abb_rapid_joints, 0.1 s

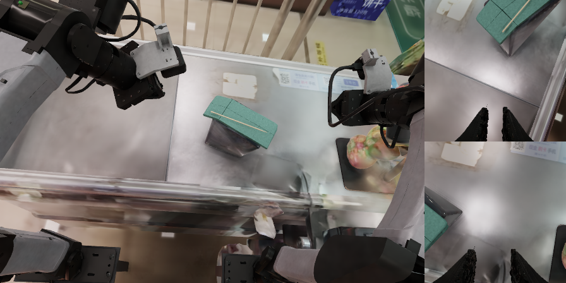R joints -27 85 94 -72 -20 -34, 327 -327 270, 53 12 -84, 20 -98 -1, 29. L joints -18 87 96 -71 25 46, 308 60 276, 28 -52 -81, -93 -37 -8, 14. Camera -3 1 708, 44 -11 -89, 4 -99 14
T_ROB_R: MoveAbsJ [-26.8,85.2,94.4,-72.4,-19.8,-33.5], vmax, fine, tool0;
T_ROB_R: g_MoveTo 29.2;
T_ROB_L: MoveAbsJ [-17.5,87.0,95.9,-71.1,24.7,45.8], vmax, fine, tool0;
T_ROB_L: g_MoveTo 13.8;

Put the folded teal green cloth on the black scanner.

T_ROB_R: g_MoveTo 30.3;
T_ROB_L: MoveAbsJ [-13.9,85.3,93.1,-72.2,23.8,44.8], vmax, fine, tool0;
T_ROB_L: g_MoveTo 15.1;
